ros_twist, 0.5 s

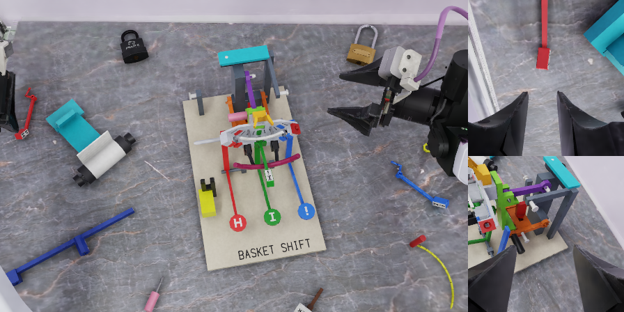R 429 -165 211, 37 92 -11, 91 -33 24, 60. L 443 465 79, 29 -1 -96, -3 -100 0, 29. Camera 5 6 868, 42 1 -91, 0 -100 -1

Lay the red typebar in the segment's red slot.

right_twist: {linear: {x: 0.000, y: 0.000, z: 0.000}, angular: {x: 0.00, y: 0.00, z: 0.00}}
right_gripper: {position: 0.060}
left_twist: {linear: {x: 0.001, y: 0.001, z: -0.024}, angular: {x: 0.00, y: -0.02, z: 0.01}}
left_gripper: {position: 0.030}
